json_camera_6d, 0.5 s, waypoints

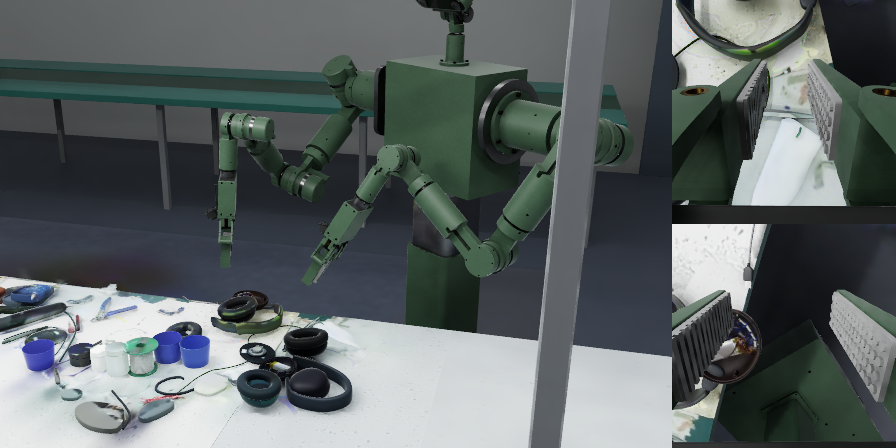R -276 87 1963, -6 95 32, -8 -32 94, 59. L -56 124 1829, -51 78 36, 42 -14 90, 24. Base. Camera 863, 0 -94 -34
{"right": {"position": [-0.276, 0.087, 1.963], "rotation": [-0.995, -0.036, -0.094, -0.077, -0.325, 0.943], "gripper": 0.059}, "left": {"position": [-0.056, 0.124, 1.829], "rotation": [-0.752, -0.606, 0.259, 0.420, -0.137, 0.897], "gripper": 0.024}, "base": [0.000, 0.000, 0.000]}

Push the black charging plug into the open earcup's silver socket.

{"right": {"position": [-0.283, 0.134, 1.936], "rotation": [-0.997, -0.021, 0.069, 0.072, -0.342, 0.937], "gripper": 0.062}, "left": {"position": [-0.135, 0.127, 1.928], "rotation": [-0.571, -0.685, 0.453, 0.637, -0.022, 0.770], "gripper": 0.024}, "base": [0.000, 0.000, 0.000]}
